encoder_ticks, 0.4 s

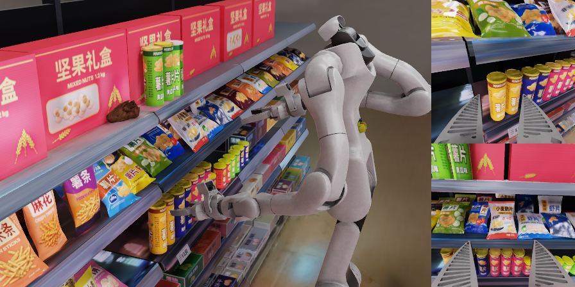R joints -142 3 9 -167 4 -25 6, 363 -261 164, 94 -1 -34, 0 -100 3, 119. L joints 94 30 19 -102 -19 1 -1, 493 112 -105, 84 -39 -38, -42 -91 0, 81. Camera -270 1664 785, 35 -87 -34, -93 -38 0
430,2083,2147,146,2090,1768,2114,119,3121,2390,2264,892,1835,2057,2037,81

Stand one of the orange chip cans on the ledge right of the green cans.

430,2083,2147,146,2090,1768,2114,119,3042,2342,2297,1060,1853,1973,2007,83
